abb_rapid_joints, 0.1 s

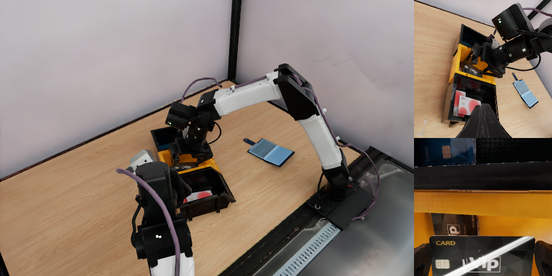R joints 39 123 96 -46 2 60, 379 -14 55, 26 15 -96, -34 -91 -23, 85. L joints -23 28 37 -31 13 -32, 203 170 253, 73 -57 -37, -33 -77 55, 0. Camera -245 431 796, 58 -50 -64, -65 -76 0
T_ROB_R: MoveAbsJ [38.8,122.6,95.6,-46.3,2.5,59.6], vmax, fine, tool0;
T_ROB_R: g_MoveTo 84.6;
T_ROB_L: MoveAbsJ [-23.0,28.2,36.6,-30.6,13.3,-31.6], vmax, fine, tool0;
T_ROB_L: g_MoveTo 0.0;

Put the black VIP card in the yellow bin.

T_ROB_R: MoveAbsJ [38.6,123.1,94.4,-45.8,3.4,59.6], vmax, fine, tool0;
T_ROB_R: g_MoveTo 80.8;
T_ROB_L: MoveAbsJ [-22.9,28.1,36.6,-30.3,13.0,-31.8], vmax, fine, tool0;
T_ROB_L: g_MoveTo 0.3;
